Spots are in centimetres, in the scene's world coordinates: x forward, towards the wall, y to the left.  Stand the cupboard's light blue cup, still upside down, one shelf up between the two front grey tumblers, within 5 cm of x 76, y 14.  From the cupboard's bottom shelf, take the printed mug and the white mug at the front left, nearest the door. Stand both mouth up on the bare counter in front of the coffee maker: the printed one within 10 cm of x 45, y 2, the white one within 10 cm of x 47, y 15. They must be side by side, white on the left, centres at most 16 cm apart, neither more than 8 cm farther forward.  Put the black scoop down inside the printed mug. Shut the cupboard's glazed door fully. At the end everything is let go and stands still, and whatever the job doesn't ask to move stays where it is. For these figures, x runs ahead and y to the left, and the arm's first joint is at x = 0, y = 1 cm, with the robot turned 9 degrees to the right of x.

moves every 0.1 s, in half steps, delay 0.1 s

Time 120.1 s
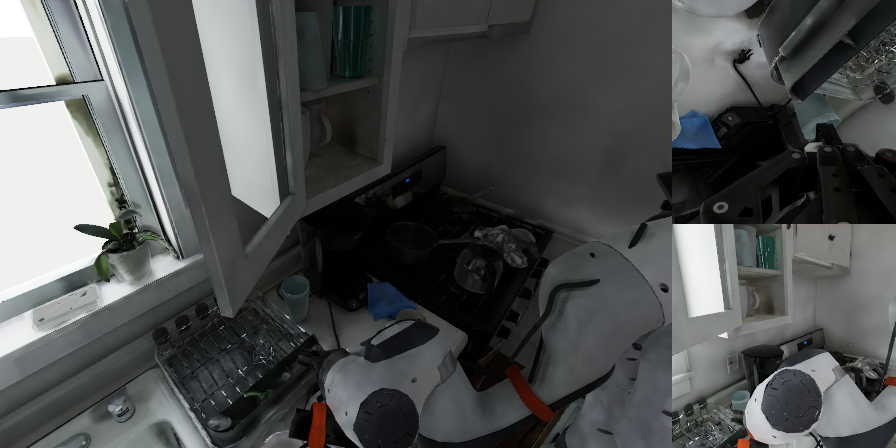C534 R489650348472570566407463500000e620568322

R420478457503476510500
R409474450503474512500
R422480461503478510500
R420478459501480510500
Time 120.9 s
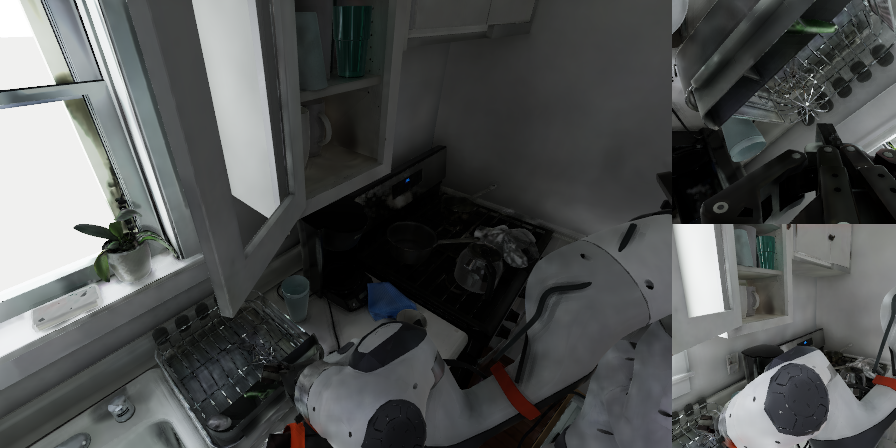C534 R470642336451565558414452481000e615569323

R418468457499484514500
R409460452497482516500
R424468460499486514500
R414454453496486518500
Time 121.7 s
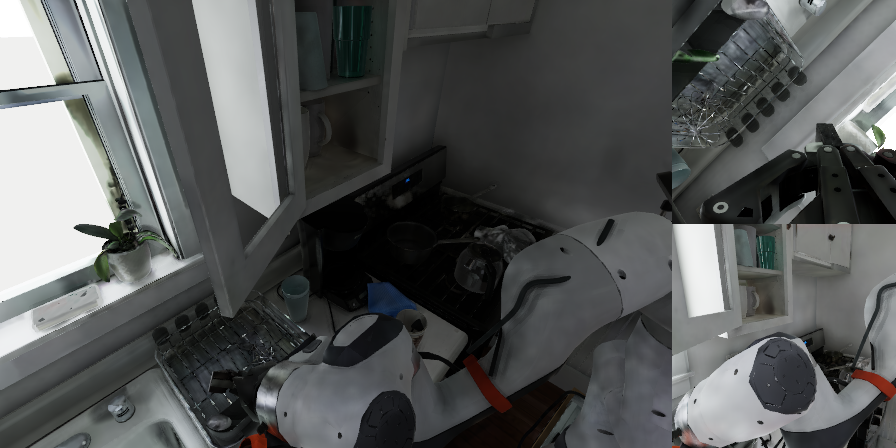C534 R449625323431557545429435472000e607571325

R426366452479506540500
R449356466479514540500
R466352475481520540500
R487352489483526538500
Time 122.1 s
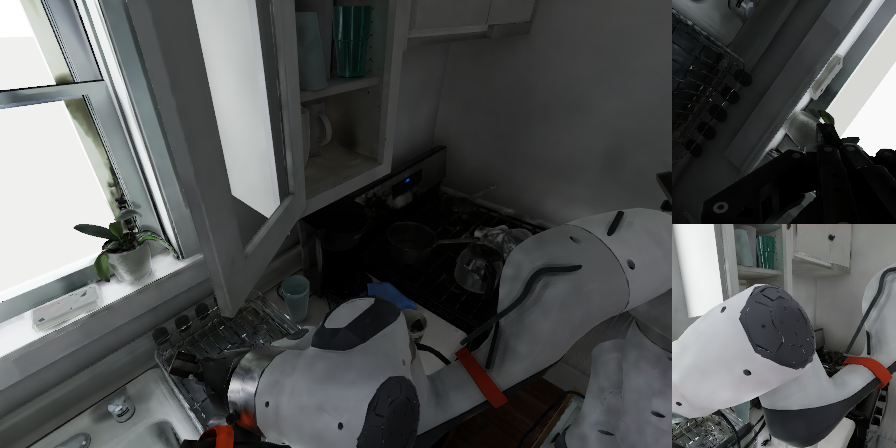C534 R442603316422547542442421481000e606572324

R506354499485530535500
R519376514488532529500
R530396527490530523500
R527432530493524515500
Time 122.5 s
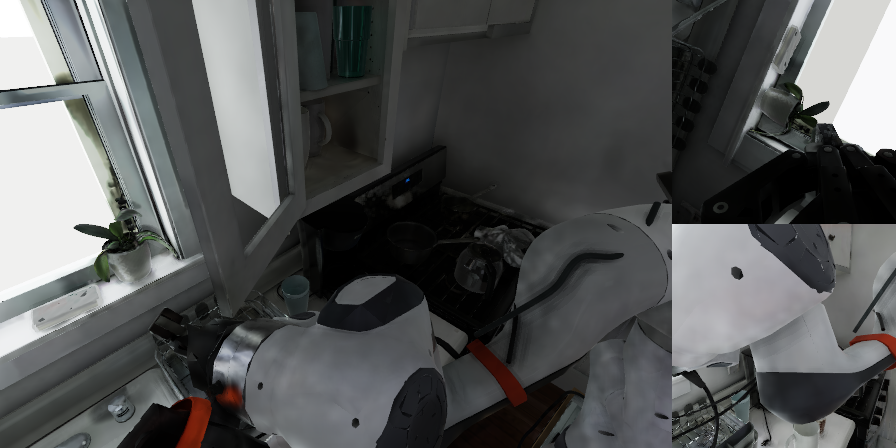C534 R444584316422539549452412493000e607572323

R521462528497520510500
R514484525497516506500
R508496517498512504500
R505498512498510502500
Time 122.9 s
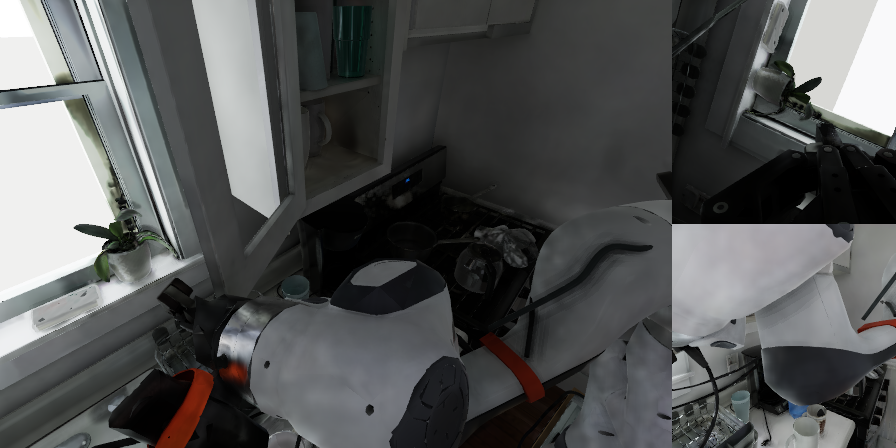C534 R446579319423537553454411496000e608571322

R503498510498508502500
R503496508498508504500
R503496506498506504500
R503496506498506504500
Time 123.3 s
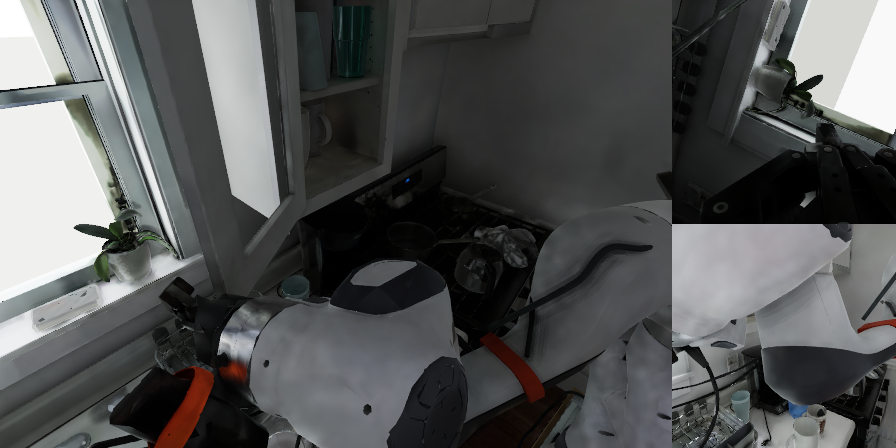C534 R447579320424537553454411497000e608571322

R503496506500506502500
R500496504
hold
R496498498
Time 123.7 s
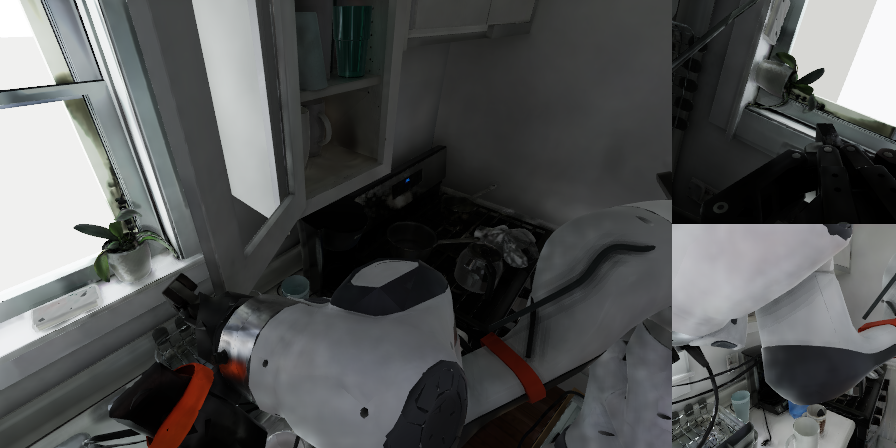C534 R447579321425537555455411498000e608571322

R496502498
R496502498
R496504498
R496504498
R500502500
R506502503
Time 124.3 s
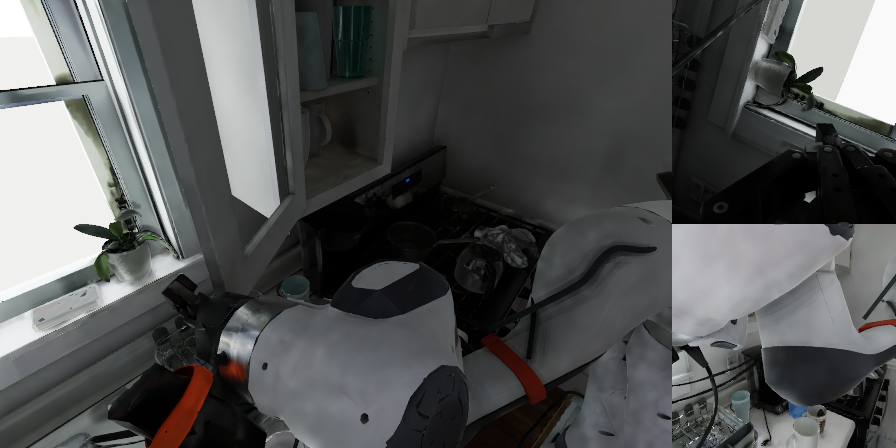C534 R447579320425536555455411498000e609571322

R517500509500502500500
R529500514
R544500518500506500500
R558500523500508500500
R576502525500510500500
R590504524500512500500
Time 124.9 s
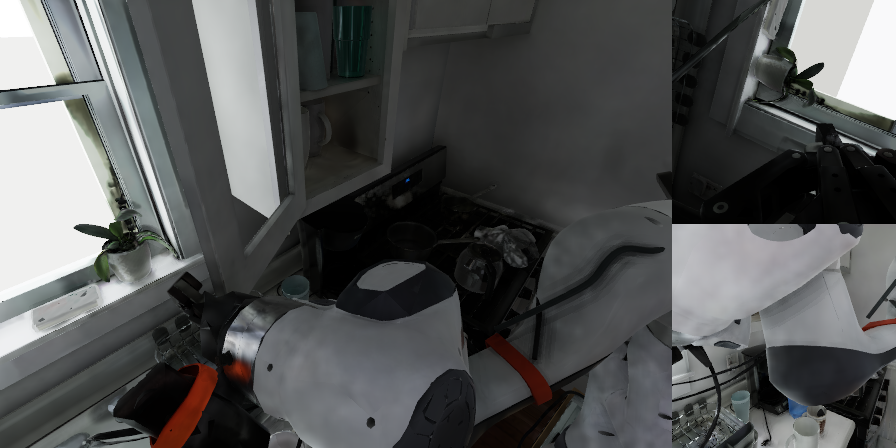C534 R450578321426535557456410499000e611570321

R610506523498516498500
R624510519498518498500
R610510519498516498500
R617510524500518498500
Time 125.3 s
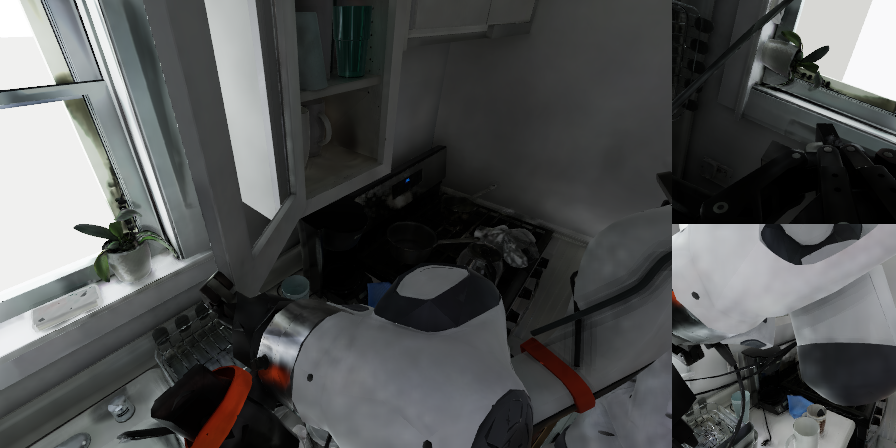C534 R461577321429535561457410502000e620568319

R621510526500520498500
R627512525500522498500
R633514525500522498500
R635514524498520498500
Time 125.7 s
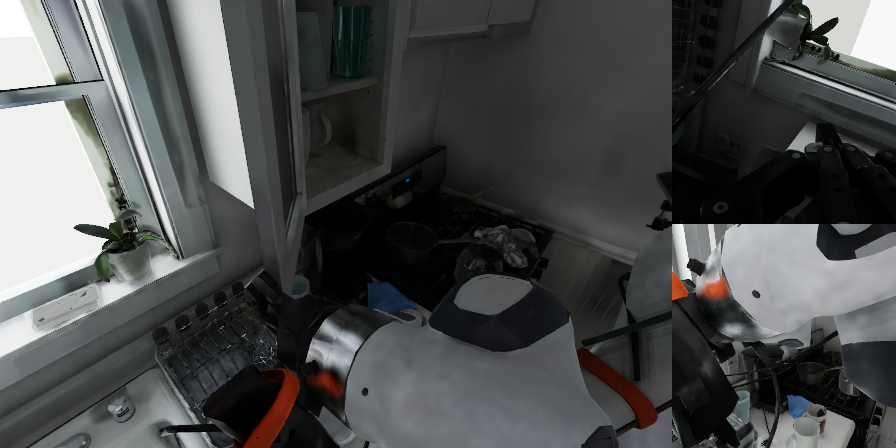C534 R474577322435535567457410505000e630566316

R635514526498518498500
R604514523498514498500
R603516527498514498500e593510464
R603518533498514498500e595514460
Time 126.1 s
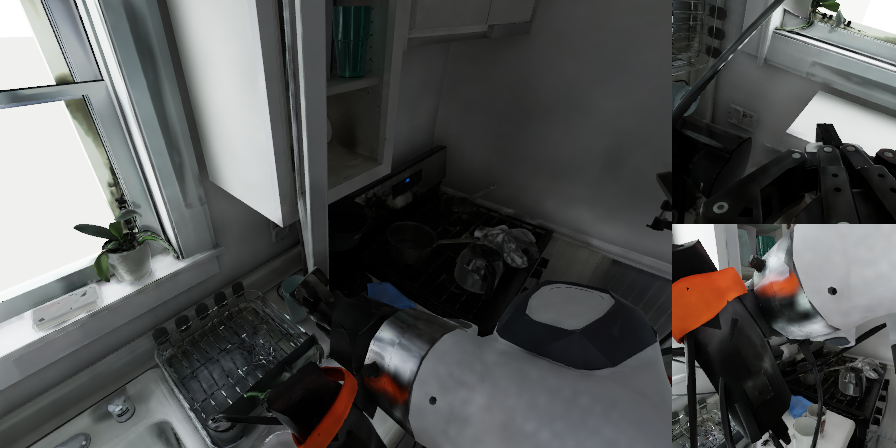C534 R488576324440535572457410508000e641566313

R614518538498516498500
R593516534500512498500
R596514540500512498500
R598516546500514496500
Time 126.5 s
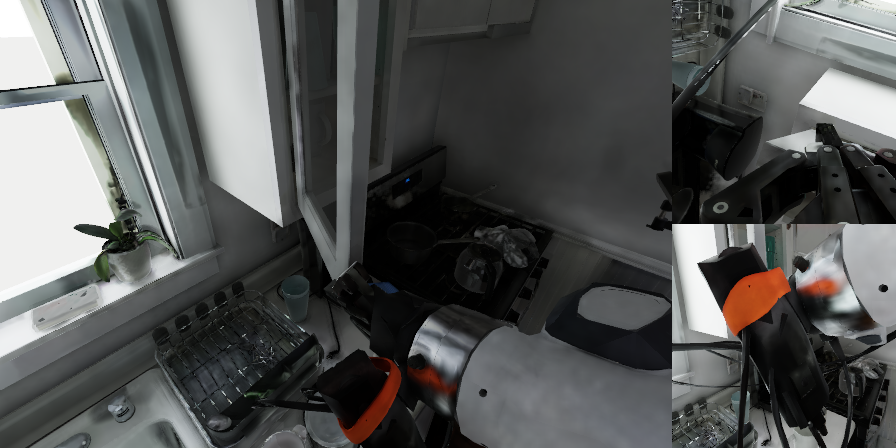C534 R499577327444535575459410511000e650568310

R607516555500516496500e596534447
R586516547498512496500e580532445
R589514552500512496500
R589512554502510496500
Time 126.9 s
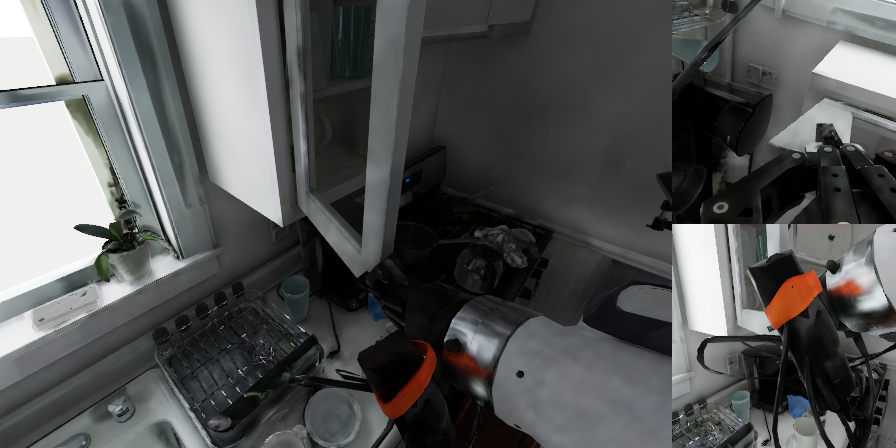C534 R510577332450536579460410516000e659570306

R594514560502510496500
R577514550500508496500e568542446
R577514558500508496500e567546442
R576512568500508496500
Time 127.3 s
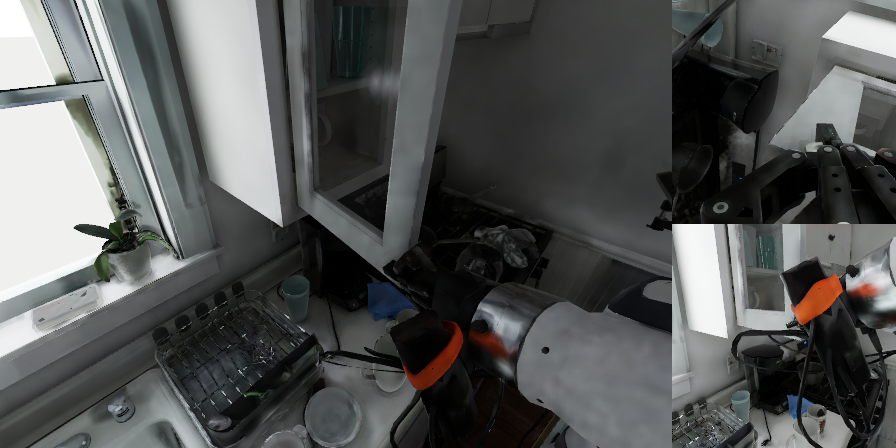C534 R520577339455536582461410518000e667574302

R581512575502508496500
R578512586
R574512592e562552454
R571514596e560552455
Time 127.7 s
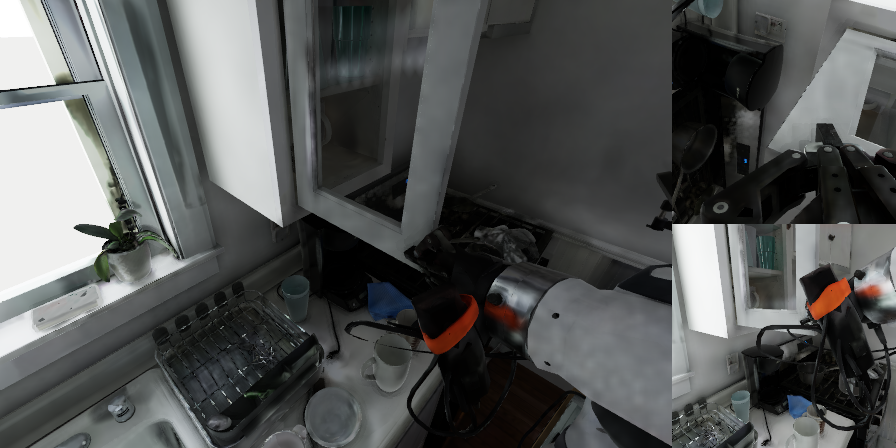C534 R529577349459535584461410519000e673578299

R554514572
R550514572
R547514574
R546514586
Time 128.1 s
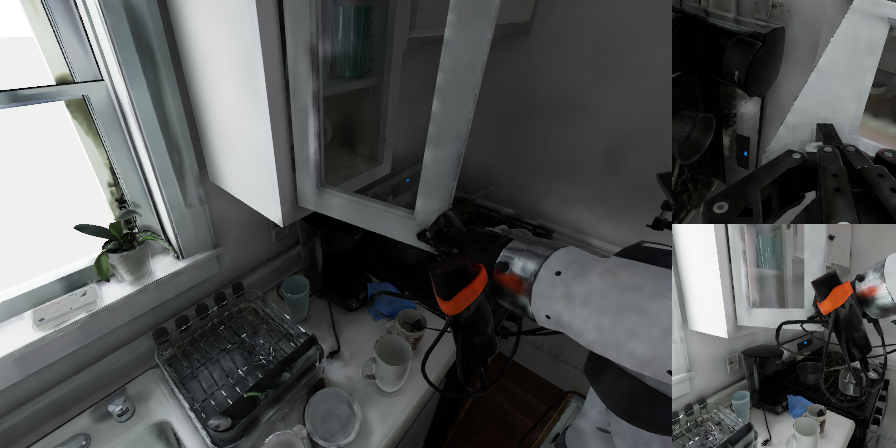C534 R535577360460535585461410519000e678581296

R538512571e522526476
R533510577e514522475
R529508582
R530508594
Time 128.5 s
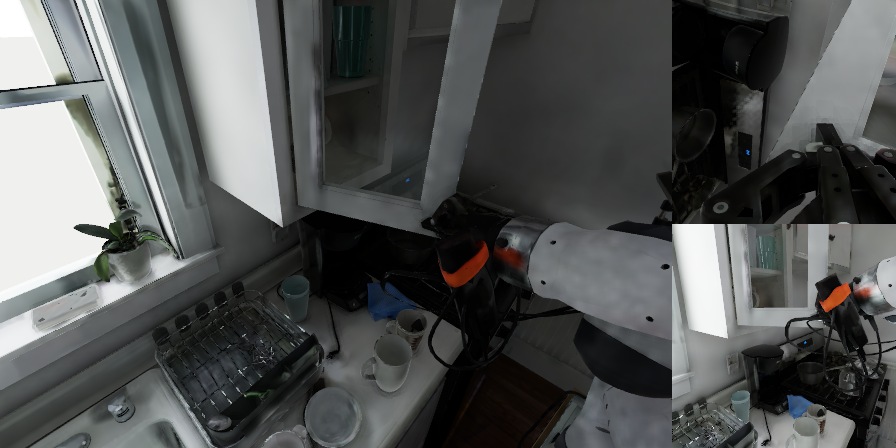C534 R539578370460537584461410520000e680583296

R527506574
R521506578
R515506581
R512506593
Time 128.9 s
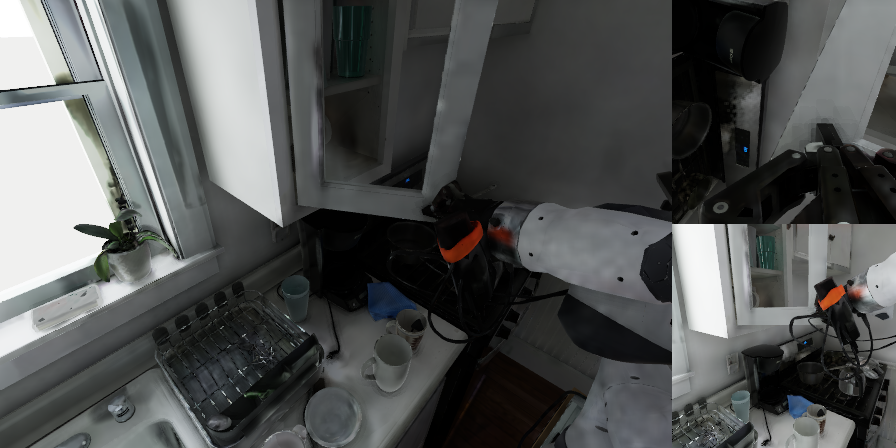C534 R541578381460536584461410520000e679582296

R509508576
R503508580500494498500
R497508585500492498500
R494504595502490498500
